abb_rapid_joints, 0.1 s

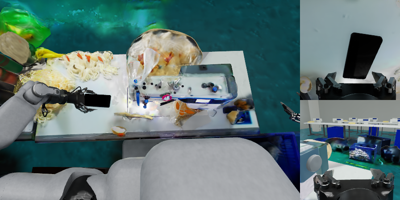R joints -117 45 99 86 51 -6 -73, 303 -580 231, 86 44 -26, 46 -89 1, 88. L joints 120 8 -62 -98 140 6 -56, 373 308 46, 9 -59 -80, 100 7 6, 85. Camera 106 29 945, 28 -1 -96, -4 -100 0
T_ROB_R: MoveAbsJ [-116.6,45.3,99.4,86.0,51.3,-5.9,-73.2], vmax, fine, tool0;
T_ROB_R: g_MoveTo 87.8;
T_ROB_L: MoveAbsJ [119.5,7.8,-62.2,-97.6,140.1,6.3,-55.9], vmax, fine, tool0;
T_ROB_L: g_MoveTo 85.3;

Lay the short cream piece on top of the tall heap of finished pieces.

T_ROB_L: MoveAbsJ [117.7,5.6,-62.6,-101.1,142.9,3.8,-56.9], vmax, fine, tool0;
T_ROB_L: g_MoveTo 81.8;
